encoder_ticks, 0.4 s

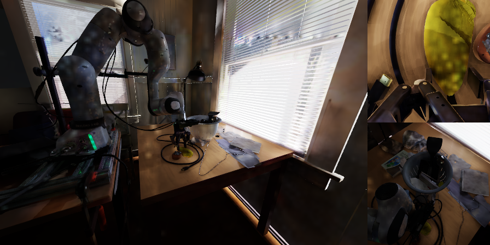R joints 11 34 -16 -140 -32 176 -70, 448 -47 18, 3 -18 -98, -99 -17 0, 50. Camera 171 -675 387, 40 87 -28, 91 -42 0
2170,2440,1864,450,1687,4052,1250,50

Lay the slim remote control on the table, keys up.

2167,2418,1867,441,1687,4040,1247,51
